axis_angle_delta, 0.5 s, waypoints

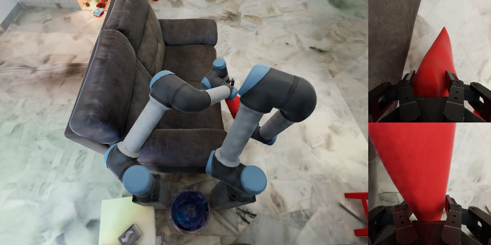R 371 -378 546, -4 -32 -95, 8 -94 32, 45. L 684 -262 585, 5 -35 -94, 25 -90 35, 46. Camera -155 47 1612, 48 0 -87, 0 -100 0

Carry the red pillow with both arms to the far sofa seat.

right position: 7.8 -0.8 8.0; rotation: -0.80 -0.44 0.40 29.3; gripper: 0.6
left position: 3.6 7.0 8.3; rotation: -0.80 -0.44 0.41 29.1; gripper: 0.8
